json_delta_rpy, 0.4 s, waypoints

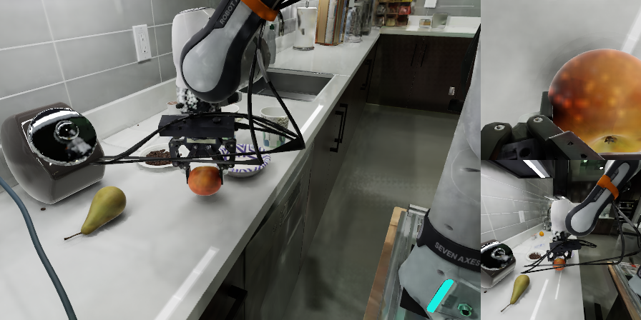R 483 44 46, -1 2 -100, 88 48 0, 69. Camera 99 516 427, 46 -75 -48, -85 -52 -1

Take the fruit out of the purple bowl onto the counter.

{"arm": {"position": {"x": 2.7, "y": 1.5, "z": -18.0}, "rotation": {"roll": -1.0, "pitch": -0.9, "yaw": -0.7}, "grip": 0.33}}
